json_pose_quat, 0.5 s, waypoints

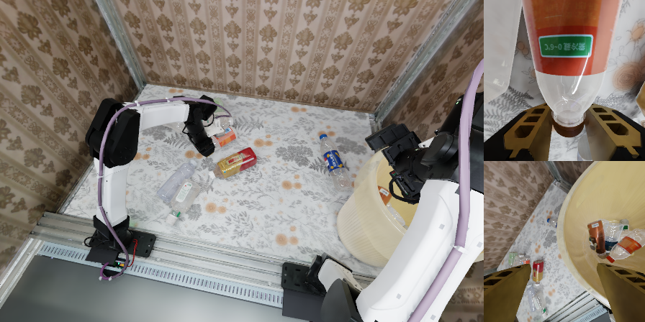R 216 -363 348, 57 -8 -82, -64 -66 -39, 93. L 389 144 24, 8 -7 -99, -66 -75 0, 38. Camera -92 -100 751, 53 10 -84, 19 -98 0
{"right": {"position": [0.216, -0.363, 0.348], "rotation": [0.089, -0.865, 0.402, -0.288], "gripper": 0.093}, "left": {"position": [0.389, 0.144, 0.024], "rotation": [0.018, 0.933, -0.355, 0.050], "gripper": 0.038}}

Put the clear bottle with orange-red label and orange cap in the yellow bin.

{"right": {"position": [0.236, -0.303, 0.375], "rotation": [0.178, -0.848, 0.343, -0.364], "gripper": 0.094}, "left": {"position": [0.377, 0.118, 0.091], "rotation": [0.102, 0.919, -0.375, 0.066], "gripper": 0.000}}
